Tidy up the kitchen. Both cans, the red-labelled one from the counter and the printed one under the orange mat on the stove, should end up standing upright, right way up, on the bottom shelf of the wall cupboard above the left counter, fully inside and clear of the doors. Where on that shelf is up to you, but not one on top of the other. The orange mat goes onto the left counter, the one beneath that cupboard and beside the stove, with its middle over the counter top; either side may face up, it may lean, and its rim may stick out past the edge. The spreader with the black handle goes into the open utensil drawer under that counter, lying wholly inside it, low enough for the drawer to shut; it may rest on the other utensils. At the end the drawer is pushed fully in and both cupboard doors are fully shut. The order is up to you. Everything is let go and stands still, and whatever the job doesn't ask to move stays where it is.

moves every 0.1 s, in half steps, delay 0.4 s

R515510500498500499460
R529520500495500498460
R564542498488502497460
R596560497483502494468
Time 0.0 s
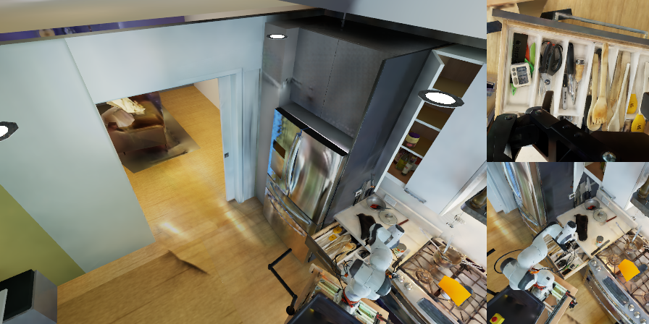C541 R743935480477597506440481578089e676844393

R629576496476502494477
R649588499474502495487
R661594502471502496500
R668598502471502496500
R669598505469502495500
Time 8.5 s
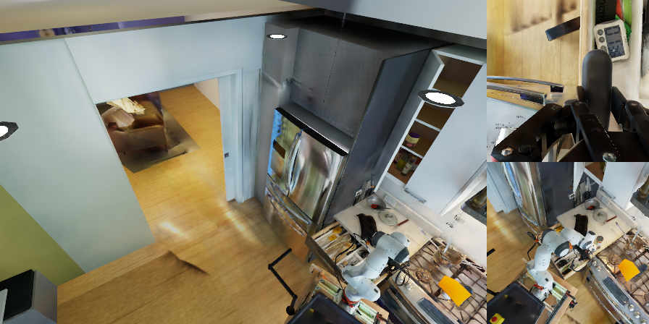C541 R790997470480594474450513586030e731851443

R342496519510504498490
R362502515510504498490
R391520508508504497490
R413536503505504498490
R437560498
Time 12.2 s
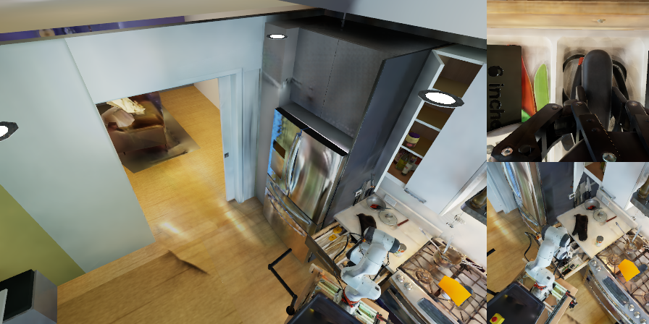C541 R738999478481597484450505587030e733865464

hold
hold
hold
hold
R500500500501500498520
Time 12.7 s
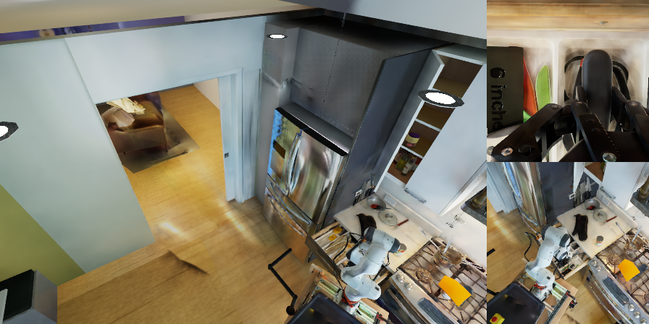C541 R738999477481597483450505587030e733865464

R500500500501500498520
R500500500501500498520
R500500500501502498514
R500502500500502500505
hold
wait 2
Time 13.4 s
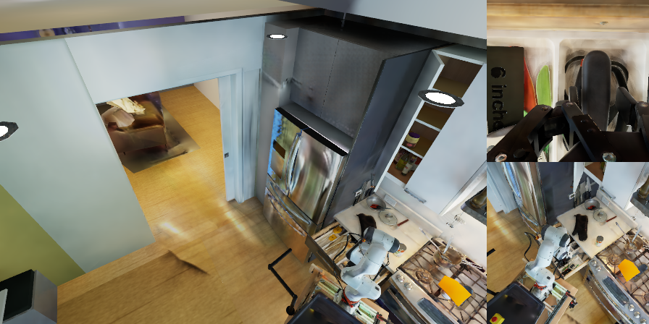C541 R738999477481597483450505587045e733865464

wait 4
R502484501
R502466501
R500428500
R498392499
R487370499
R478362501496498498500
R455376504493496497500
R437396509492494494500
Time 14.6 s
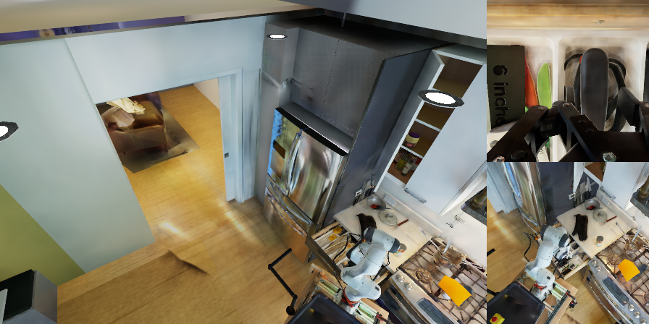C541 R739999478482597484451505587050e730862462

R409426517486492492500
R393448520483492490500
R371468530480492487500
R356480539478490486500
R349486544476490485500
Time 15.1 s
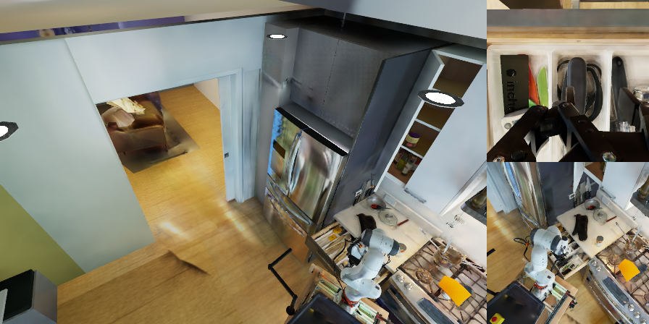C541 R733999481483597483451507587050e716848449

R350488551474490484500
R360492558475490482500
R368500559475490482500
R389520553479492484500
R408538549480492487500
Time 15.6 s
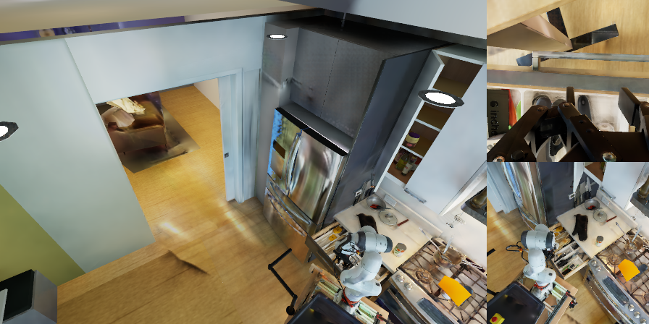C541 R710999486490596473449519584050e705845448

R437564538482494487500
R456582531486496487500
R478608525490496487500
R494626519494496489500
R506628520499496488500
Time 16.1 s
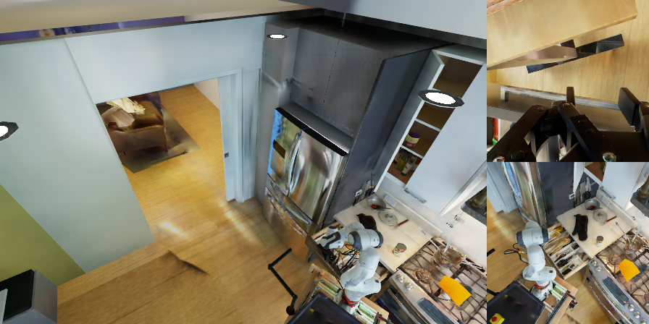C541 R683999495500593463448532579050e697848455

R514624522500496489500
R525598527500496489500
R533574534502496490500
R545546542502496490500
R556526547505496489500
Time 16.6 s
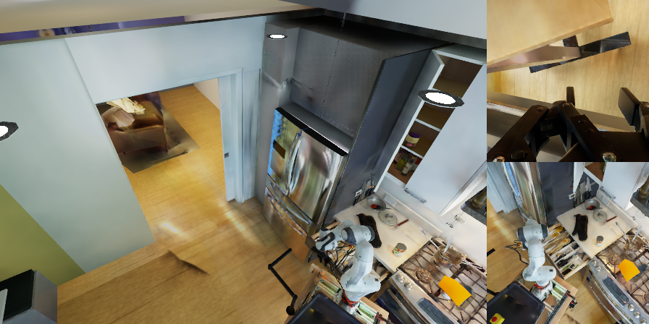C541 R678999497506591459450538578050e694861472

R575516558507494484500
R595512567512494479500
R624512581515496472500
R642512594518496469500
R653510599519498467500
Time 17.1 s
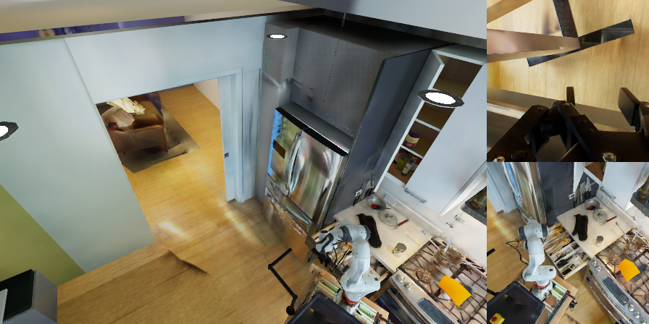C541 R683999501509591459452540578050e693869480

R654508602519498467500
R653508599517498466500
R646510596516496468500
R640510593516496468500
R637512590515496465500
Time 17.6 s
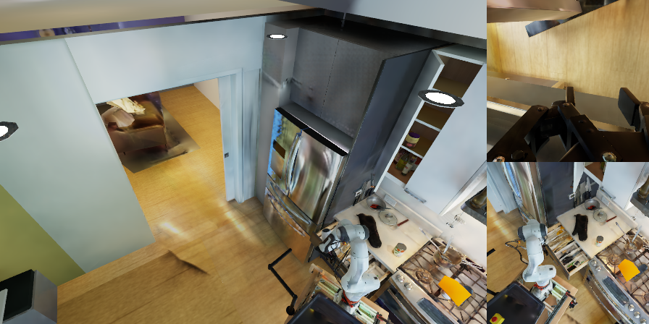C541 R698999509520592466456540580050e691870480

R636512589515496465500
R634512588515494467500
R632512587514494469500
R630510587514494469500
R628510586512494473500
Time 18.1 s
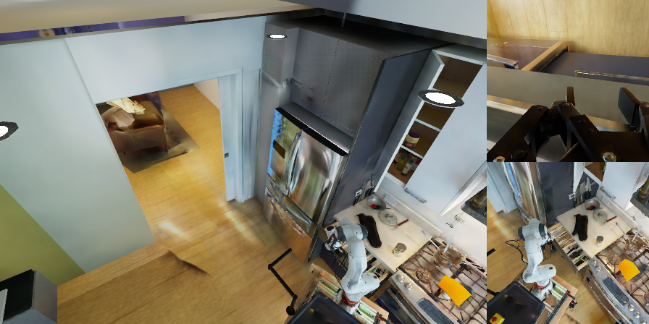C541 R724999525537590476465538585050e690875484

R625510584512494473500
R620510580509494475500
R616508578507494479500
R602508570506494483500
R590510562504492486500
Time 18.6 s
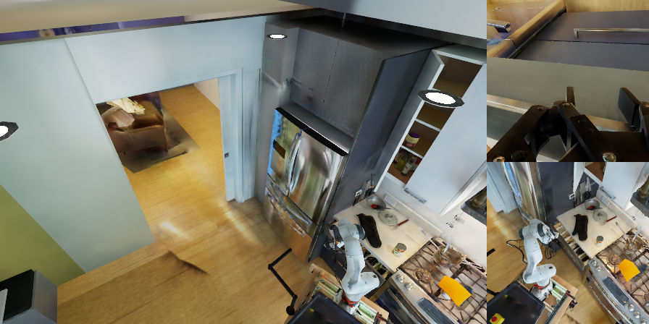C541 R744999536550585482470536589050e689882488

R573510552502492490500
R559510544500492491500
R549510537499490493500
R543510532496490494500
R540510529495490496500
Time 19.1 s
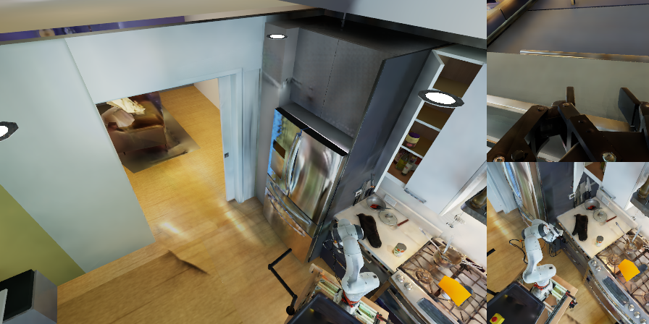C541 R760999546557581486475533591050e691890491

R540508529495490496500
R542508530495490496500
R543508530495492496500
R543508530495492496500
R542508530495492496500
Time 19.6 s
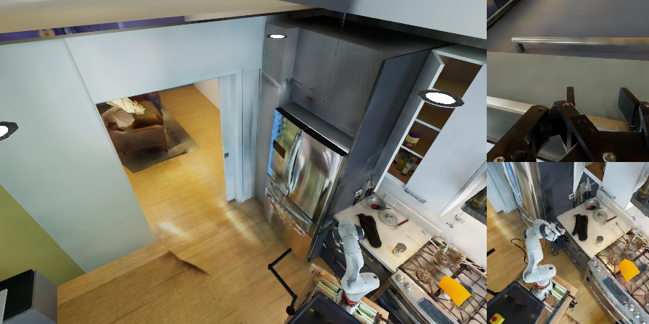C541 R765999549558581487475532591050e694893493

R539508526495492496500
R537508525495494498500
R530508522495494498500
R525508518495494498500
R523508517495494496500
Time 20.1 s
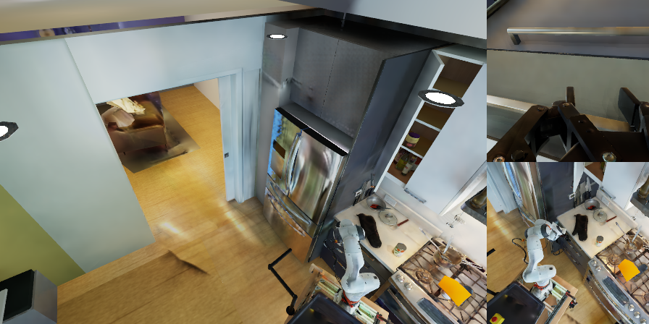C541 R769999552558580488474532591050e696894493

R523508517495494496500
R523508517495494496500
R523508517495494496500
R523508517495494496500
R523508517495494496500
R509500509495494496500
R496492500495494496500
R474472489496496498500
R454452475
R447428467499500502500
R449408462501502503500
R470386469505506509500
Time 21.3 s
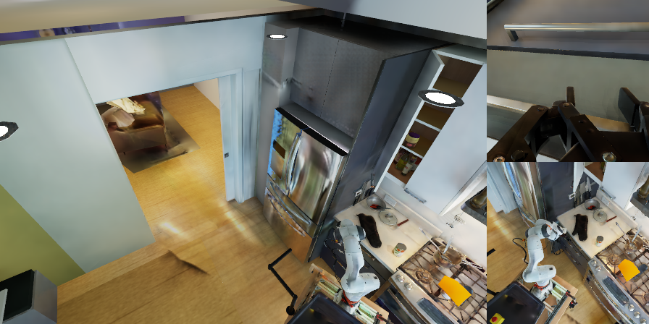C541 R770999553558580489473532591050e696894493

R489370475508510512500
R506352483512514518500
R513340486512516523500
R516334489513516525500
R512332492514516528500
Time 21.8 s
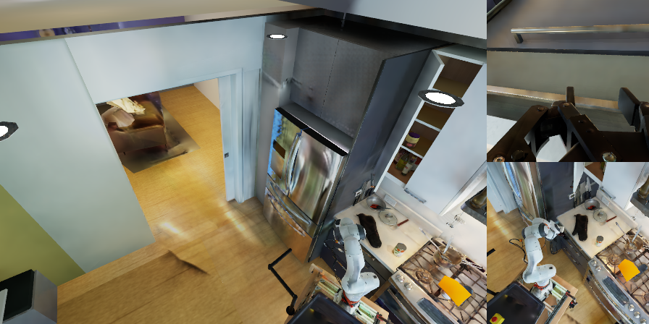C541 R763999552556582491474528593050e693883488

R512336492516514527500
R515340491518512528500
R523346488522510525500
R530350487523510521500
R538356484527508519500
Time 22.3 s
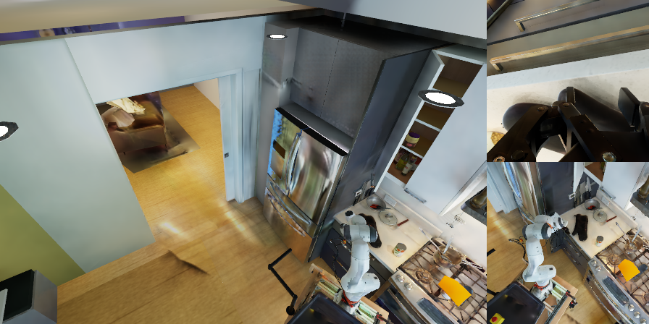C541 R768993555546589497485512598050e700863474

R542360484529508518500
R551366483532506516500
R557370484536506514500
R565374487540504509500
R571378488541504507500
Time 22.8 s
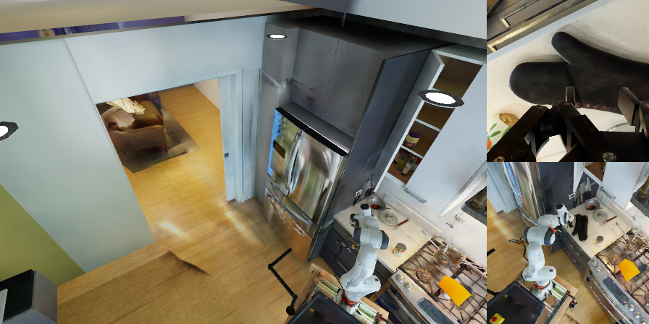C541 R776963557534593511495490599050e707850457

R574384487541504505500
R577386489543504502500
R582388488544504500500
R584392489544504500500
R586392488545504498500
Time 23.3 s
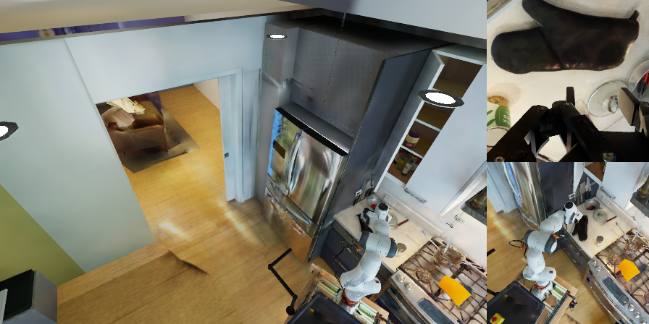C541 R789940555529591530504467594050e709844443

R591388492543504497500
R593384498544504495500
R596380501544504495500
R599380505544504495500
R601382505542504495500
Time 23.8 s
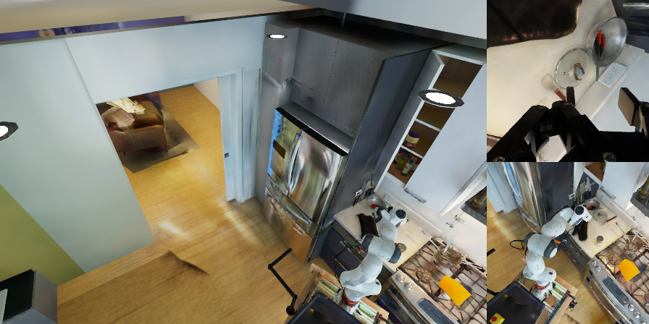C541 R808916552530577557513438577050e710841435

R598390515540504494500
R598398526540504494500
R591416543535504491500
R587432554531504490500
R577454574525504487500
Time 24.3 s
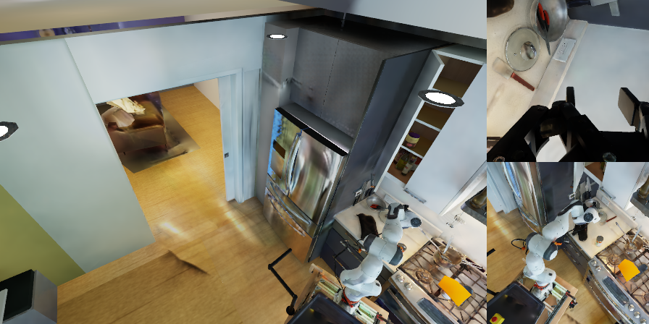C541 R825894549535555576518417553050e712841433

R567468589522504486500
R561482595515504485500
R558488591511504485500
R556494582506504487500
R553496572503504488500
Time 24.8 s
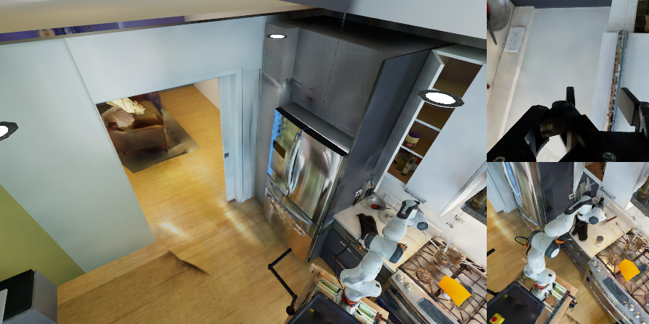C541 R838878553541535584519406529050e716844439

R550498564501502492500
R547498561501502494500
R544500554
R539502550
R530502540
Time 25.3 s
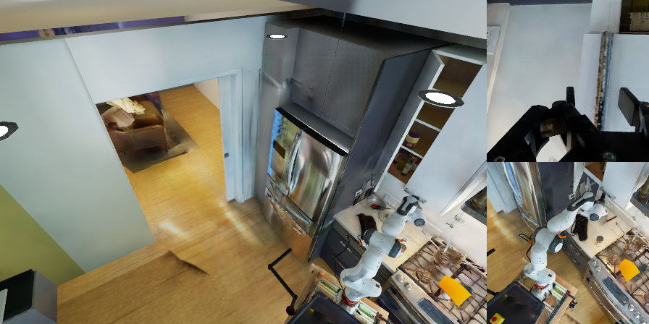C541 R844876565544527586515404523050e721849449

R524504530
R519504522
R517504516
R516504514
R513504515
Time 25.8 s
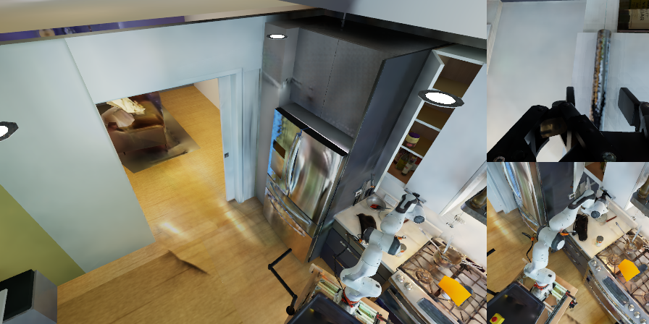C541 R848876571545525586515403521050e725854455

R511506514
R509506510
R504504506
hold
hold
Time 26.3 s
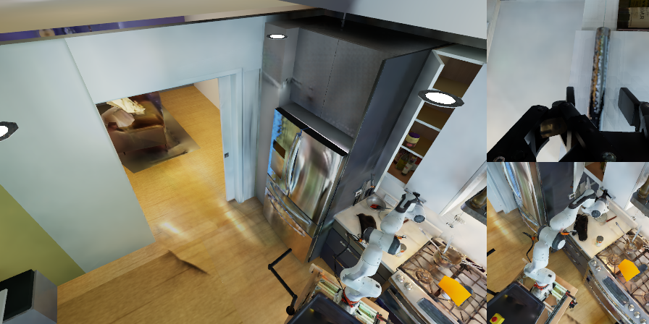C541 R850875573545525586514403521050e726855457

R497496497
R497498497
R497500497
R497500497
R497500497
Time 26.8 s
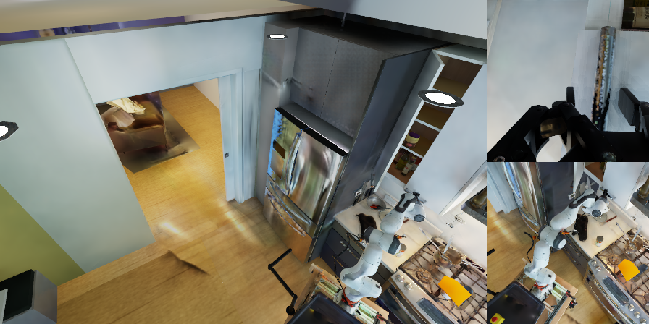C541 R851876574545526585513403522050e727857458

R496500498
R496500498
R496500498
R496500498
R496500498
R496500498
R496500498
R496500498
R497500497
R497500497500500500460
R497502497500500500460
R497502497500500500460
R498504499500500500462
R498502499500500500471
R498502499498500499481
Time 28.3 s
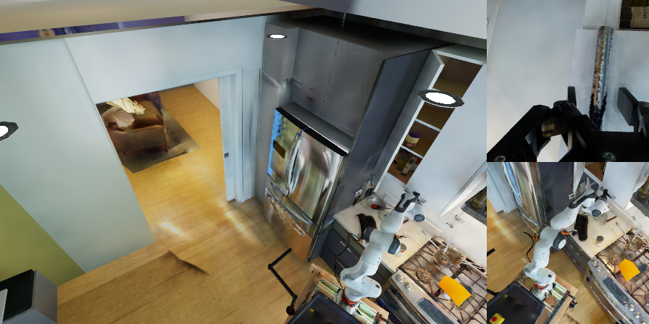C541 R851876574545526585513403522043e727857458

R500504500499500497481
R500504500499500497481
hold
hold
hold
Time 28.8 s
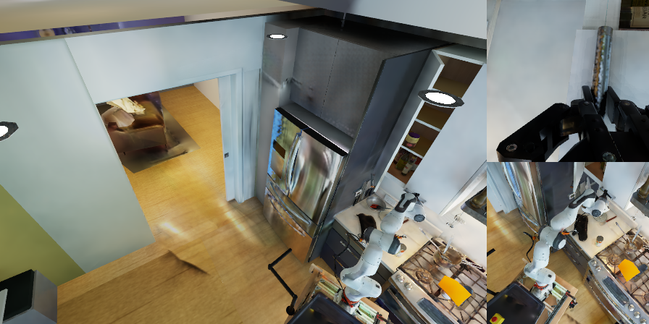C541 R851876574545526585514403522019e727857458

hold
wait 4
R487504490498496499490
R477504479500492500490
R457504459500488500490
R443504442502482501490
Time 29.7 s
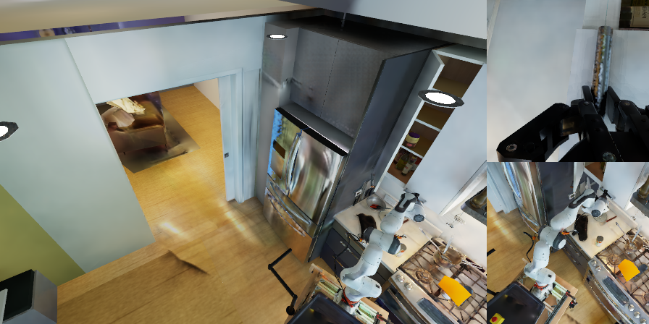C541 R850876574546525585513403522019e727856457

R429504418504478502490
R422504400505474502490
R425504383505474504490
R430504372505474504490
R441504366505474504490
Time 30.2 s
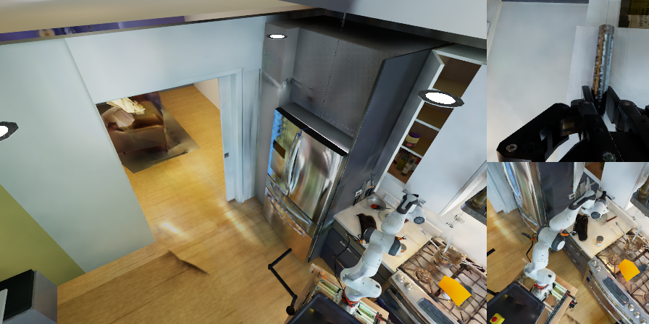C541 R847876571543524587510403522019e725853454

R452504362505474504490
R466504360505474504490
R478504359503474503490
R493502359502476505490
R503502361502476505490
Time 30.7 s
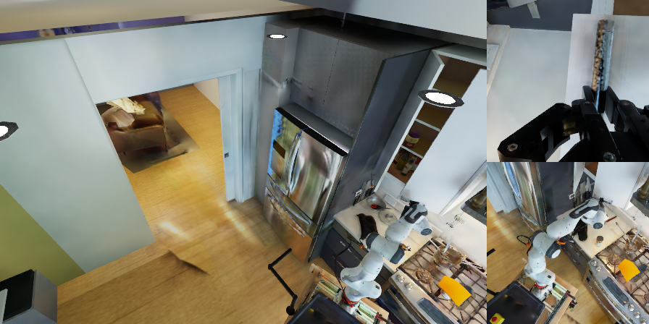C541 R835875552528521594505402520018e717843436

R516502365502476505490
R527502370502476505490
R539502377501474507490
R547502385501472507490
R555502396499470508490
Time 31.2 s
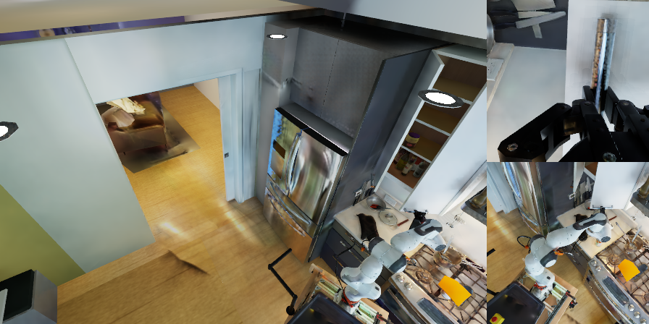C541 R832875529513517598500402517017e715840424

R561502402496468509490
R564502415496470509490
R566502422496472509490
R558502438495476511490
R551502449492480512490
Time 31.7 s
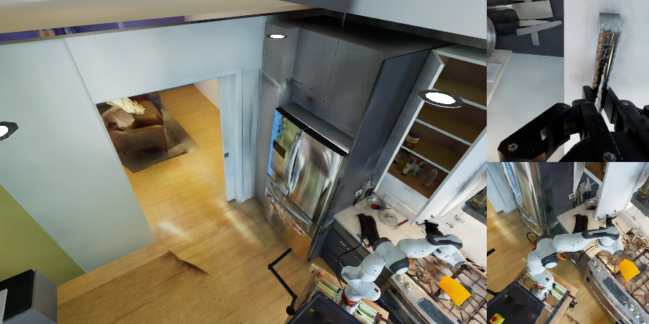C541 R838875508502513599497401513017e720842424

R535504465492486512490
R524504476490490513490
R516504483490494513490
R513504486490496513490
R513504486490496513490
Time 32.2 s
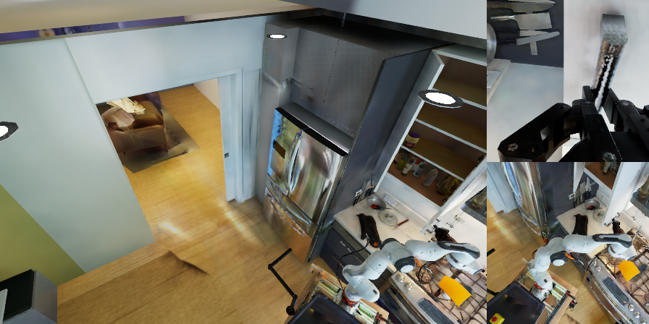C541 R848875496488510599494401510017e737850429

R512504488490496513490
R512504488492496514490
R509502489492498512490
R508502492493498510490
R505502494493500510490
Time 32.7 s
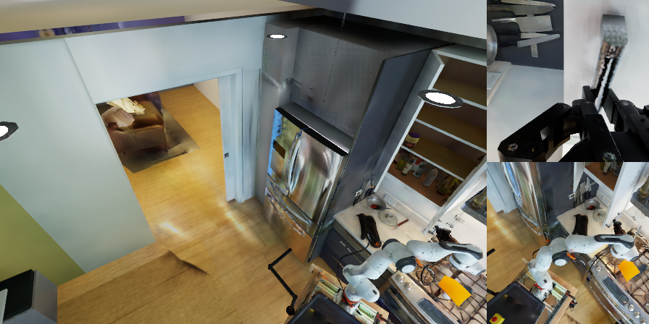C541 R849875495486511598494401510017e740852429

R504502495496500509490
R502502495496500509490
R502502495496500509490
R503502493496500509540
R503502488496500509540
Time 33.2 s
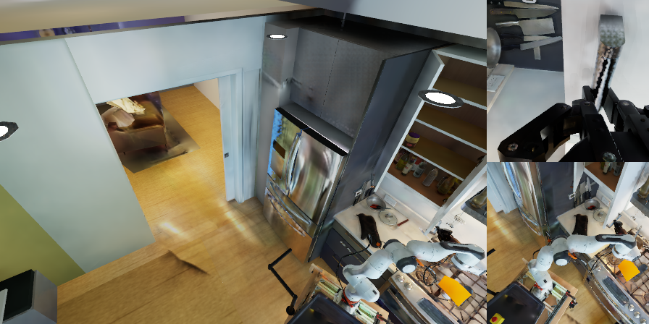C541 R850875494485512598495401512017e742853430

R504500480496500509540
R503494477496500505540
R506482463497500503540
R508476449497500501540
R508478442498500504537
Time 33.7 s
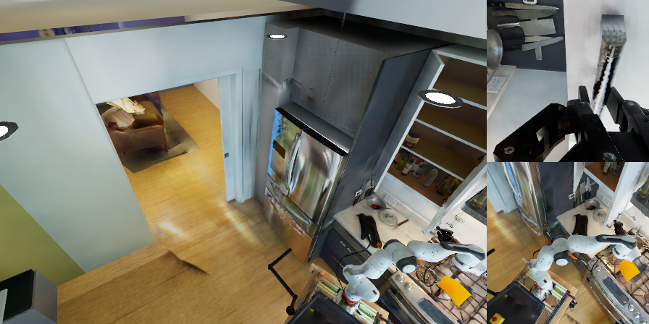C541 R850876493485512598497401512026e742853430

R509486441498500505528
R505506459499502513519
R503522477499504517510
R499550502499508526500
R492572518502510536500
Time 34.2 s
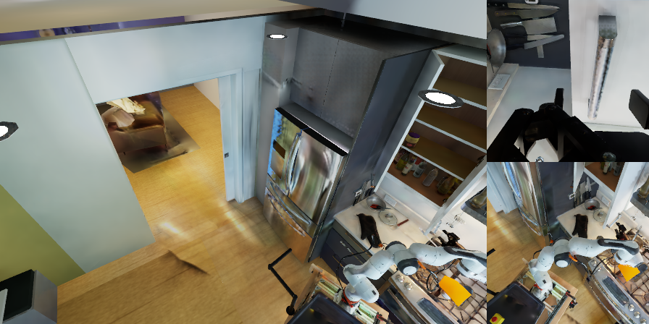C541 R852876482486512598499401512074e744854427

R488594527505516544500
R488608536507520549500
R488616541508524552500
R488614543509526554500
R488612541510528555500
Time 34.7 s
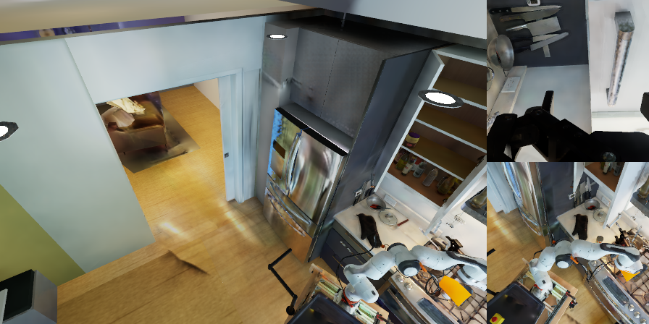C541 R853884476487511599510401512089e746856425

R488610541510530555500
R487610540510530555500
R484610541510532557500
R479610541510532557500
R476608540510534557500
